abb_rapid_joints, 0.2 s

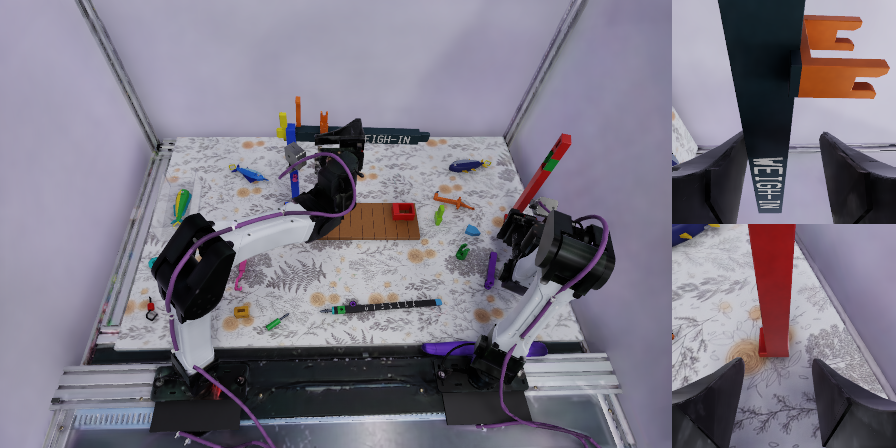R joints -29 108 25 72 -9 -2, 379 -490 58, 92 -34 -19, -35 -94 0, 53. L joints -48 105 77 29 -49 -89, 441 -30 321, 100 1 2, -2 0 100, 54. Camera -199 42 899, 57 -4 -82, -3 -100 2
T_ROB_R: MoveAbsJ [-29.3,108.4,24.6,72.3,-8.7,-2.0], vmax, fine, tool0;
T_ROB_R: g_MoveTo 52.7;
T_ROB_L: MoveAbsJ [-48.2,105.4,77.0,29.1,-49.1,-89.1], vmax, fine, tool0;
T_ROB_L: g_MoveTo 53.5;

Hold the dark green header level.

T_ROB_L: MoveAbsJ [-48.0,106.4,77.1,29.0,-47.9,-88.0], vmax, fine, tool0;
T_ROB_L: g_MoveTo 54.2;
